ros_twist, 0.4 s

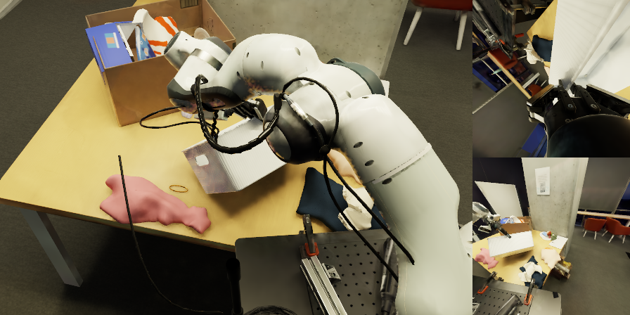R 632 235 293, -4 -68 -74, 62 56 -55, 24. Camera -291 347 1153, 67 -3 -74, -4 -100 0

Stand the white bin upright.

twist: {linear: {x: -0.024, y: -0.020, z: -0.007}, angular: {x: -0.08, y: 0.02, z: -0.10}}
gripper: {position: 0.016}
